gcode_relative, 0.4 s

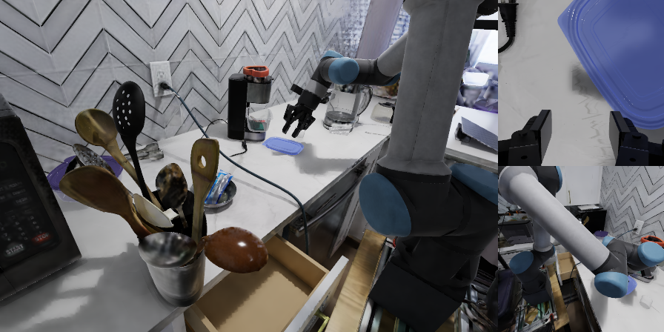R 537 -167 97, 18 41 -89, -36 -82 -45, 43. Camera 76 576 463, 56 -63 -53, -72 -69 6

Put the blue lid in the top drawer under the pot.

G91 G1 X12.7 Y-19.2 Z0.8 A1.2 B-0.2 C2.5 S42.7
